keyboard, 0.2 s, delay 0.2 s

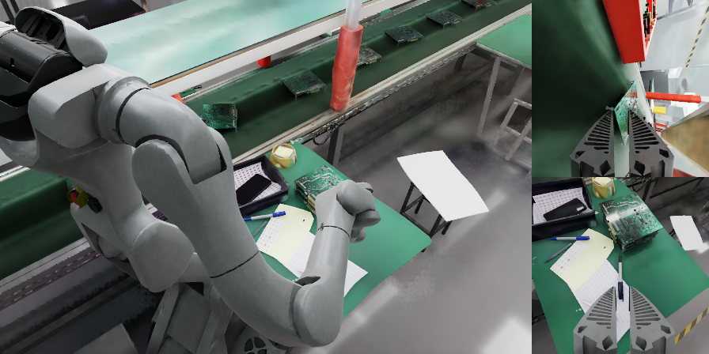R 201 960 645, 2 94 35, 99 -6 13, 29. L -236 1016 1231, 28 47 84, 15 -88 45, 31. Camera 1046, 0 73 69, 100 0 0

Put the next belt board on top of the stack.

L> a1 f1 s9
